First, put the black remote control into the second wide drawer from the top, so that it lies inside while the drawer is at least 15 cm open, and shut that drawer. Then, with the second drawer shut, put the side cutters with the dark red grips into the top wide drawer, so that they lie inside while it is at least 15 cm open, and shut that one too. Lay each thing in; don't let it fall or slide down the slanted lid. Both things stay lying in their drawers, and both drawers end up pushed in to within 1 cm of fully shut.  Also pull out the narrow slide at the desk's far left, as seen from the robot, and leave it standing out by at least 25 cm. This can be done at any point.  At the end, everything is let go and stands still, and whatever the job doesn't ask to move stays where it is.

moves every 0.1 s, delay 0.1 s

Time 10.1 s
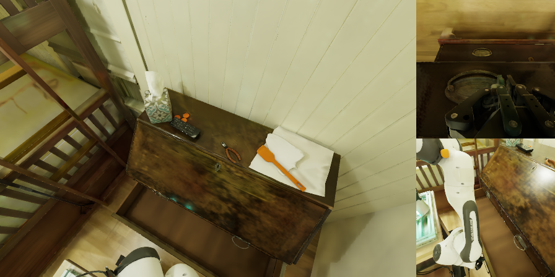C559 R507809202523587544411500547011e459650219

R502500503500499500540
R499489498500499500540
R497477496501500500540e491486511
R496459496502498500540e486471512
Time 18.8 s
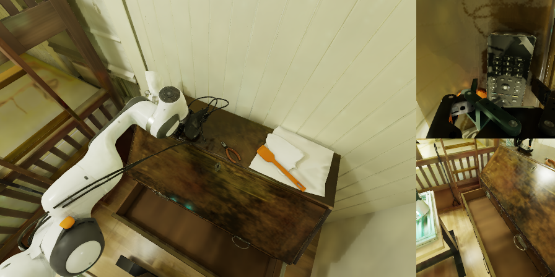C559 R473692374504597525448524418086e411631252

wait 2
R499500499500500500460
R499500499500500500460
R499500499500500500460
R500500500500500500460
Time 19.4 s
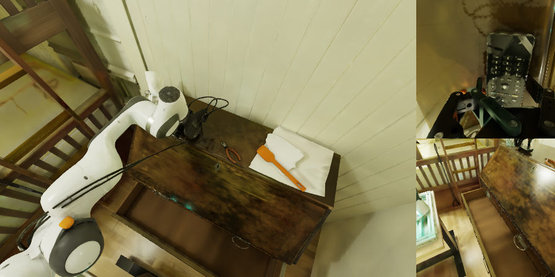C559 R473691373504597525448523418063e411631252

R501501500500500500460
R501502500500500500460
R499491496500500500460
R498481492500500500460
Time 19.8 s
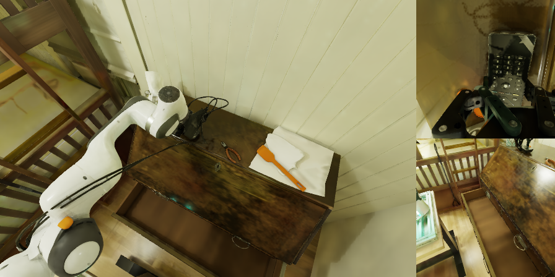C559 R473691373503597525448523418055e411629252

R496469488
R494458485
R493460485
R493467485
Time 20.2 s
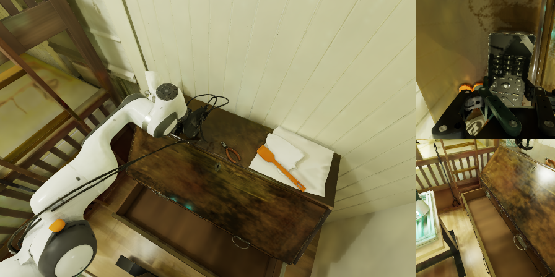C559 R471682371503596527447525419055e409625250

R496480487
R499490490
R501496492497500499490
R501498494497500498490
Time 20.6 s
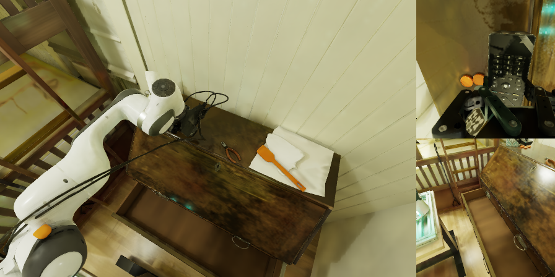C559 R470679370502596527447524419055e408621248

R501496495497500498490
R501495496498500498490
R502494496
R502495498
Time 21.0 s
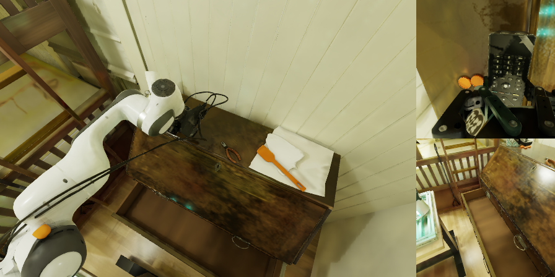C559 R470678369503597526448524418055e408621248

R501496498
hold
hold
hold
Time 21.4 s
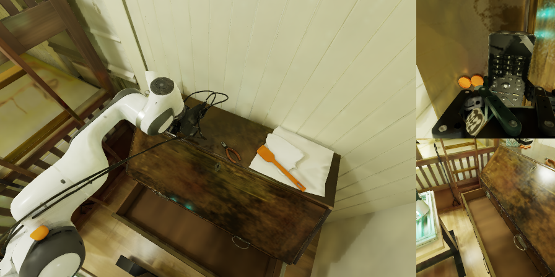C559 R471677368503597526448524418055e408620248

hold
hold
hold
hold
hold
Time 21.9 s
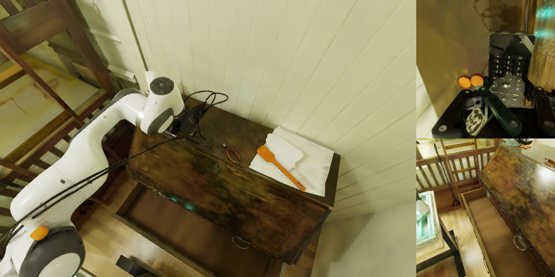C559 R470677368503597526447523418055e407620248

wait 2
R497502490500505500490
R493502480500510500490
R487502463500518500490
R481500451501523500490
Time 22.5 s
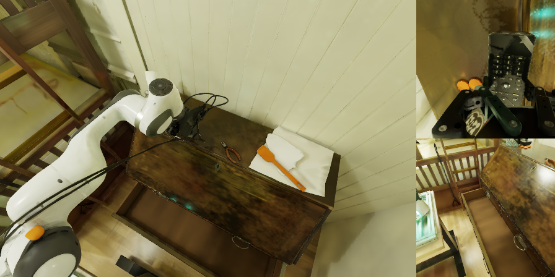C559 R470679365506597523441523423055e403616245

R475502436502529501490
R470506425502533502490
R470516419503536502490
R470524418503537503490
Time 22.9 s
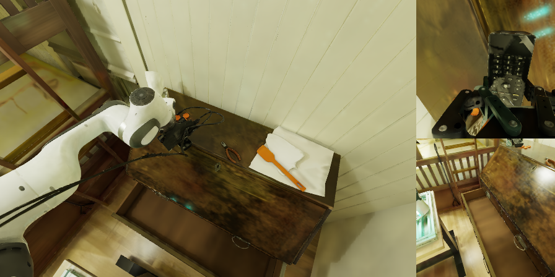C559 R465680345518597517417524450055e391601234

R473535422504537503490e490454436
R477541427505537503490e499463443
R482548432505537502490
R485551435506538502490
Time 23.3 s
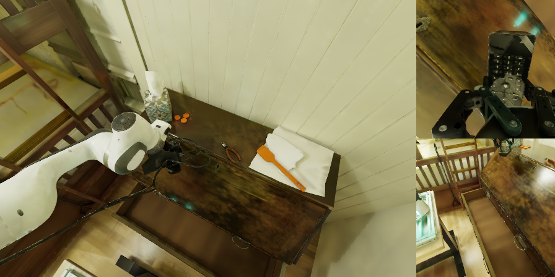C559 R460691326523597510405524481055e386592223

R488554438506539501490
R491555441506539500490
R493555443505539500490
R495554444505540499490
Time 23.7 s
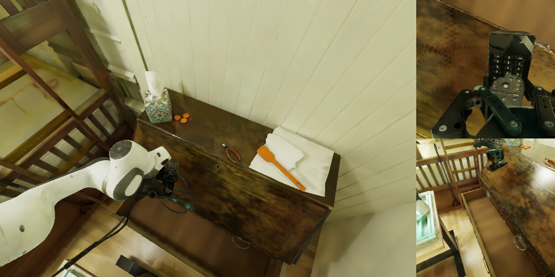C559 R455711303524597499406523525055e384589218

R499555445505529498490e497501501
R502556445505518497490e500503505
R504559444504509497490
R504561443504504498490
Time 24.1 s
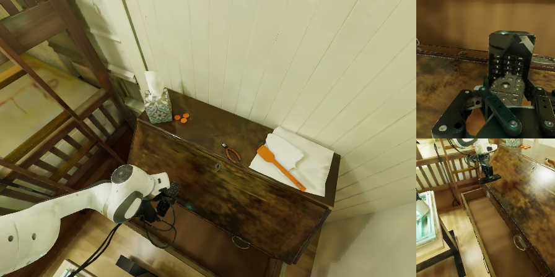C559 R453729285524597496413524542055e384590219

R505562447504503498490
R506562451504502498490
R509560462503500497490
R512560471502500497490
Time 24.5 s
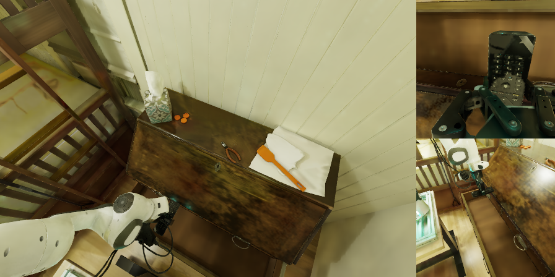C559 R450748269523597497413522545055e388595226

R515567484502500497490
R517575492502500497490
R518585501502500497490
R520594507
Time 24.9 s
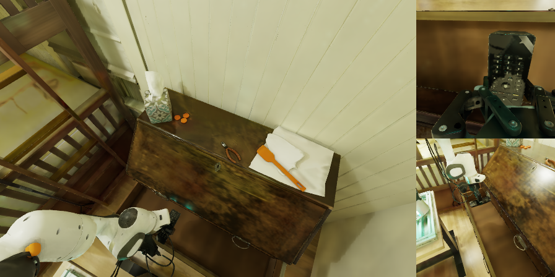C559 R450768265524597497413522544055e398608240

R519600511
R518604512
R516597511502502498490
R515589510502502498490
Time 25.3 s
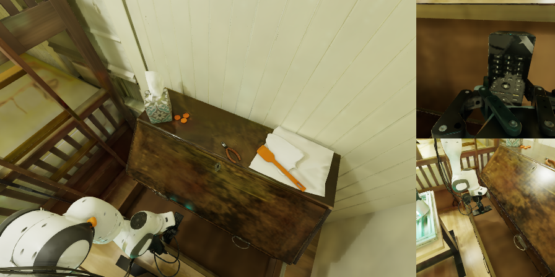C559 R451794265524597496413523543055e406629252

R514573509503502498490
R514560508503502498490
R513544508503501498490
R512534507503501498490
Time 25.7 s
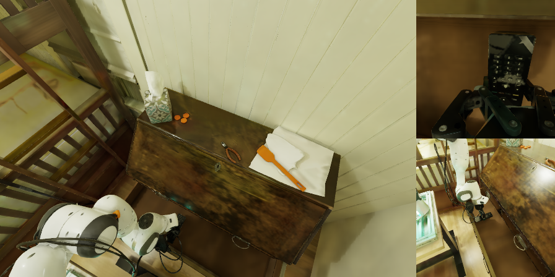C559 R452809266524597496413524543055e408645257

R511525506504502498490
R510520505504502498490
R510514503503502499490
R510510502503502499490
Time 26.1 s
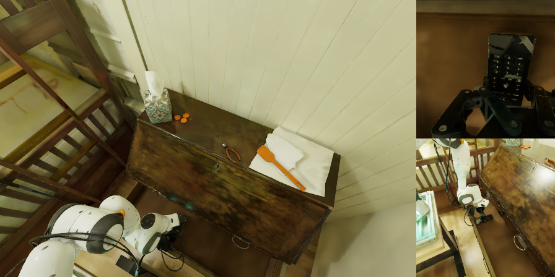C559 R452814267525597496413524543055e409651258

R510507502503502499490
R509505502503502499490
R508504502503502499490
R508504501503502499490
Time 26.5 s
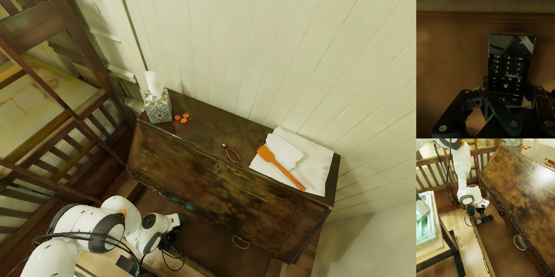C559 R453815267525597497413524543055e410653258

R507504500
R506504499
R503502500
hold
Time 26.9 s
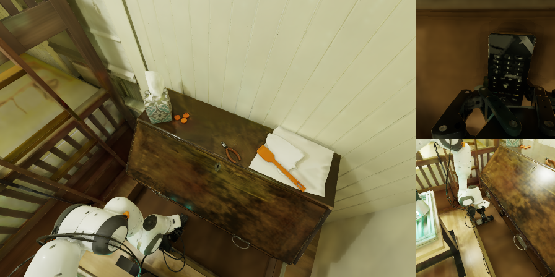C559 R455816267525597498414523546055e411654258

hold
R499498501
hold
R500498499
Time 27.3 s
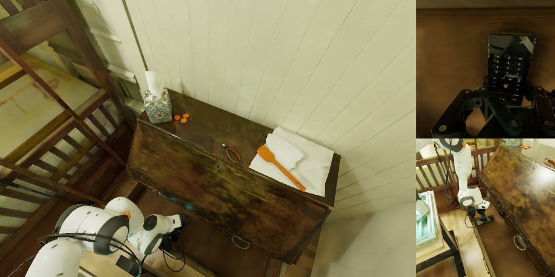C559 R455816268525597499414523546055e412654258

R500498499
hold
hold
hold
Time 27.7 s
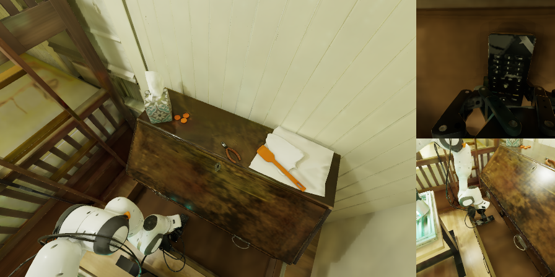C559 R455816268526597499414523546055e412654258

hold
hold
R500499499
R501499498
R501498498499500500521
